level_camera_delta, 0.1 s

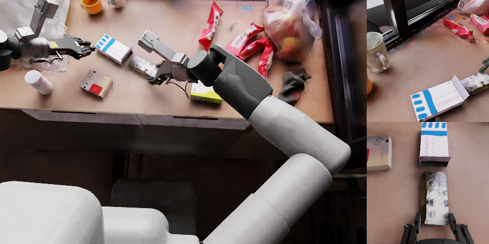R -89 738 410, -56 75 36, 53 0 85, 48. L -301 692 480, 61 64 47, 61 0 -79, 21. Camera 758, 1 95 31, 100 -1 0

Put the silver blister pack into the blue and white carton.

R498498501500500501496 L500500500500500500499
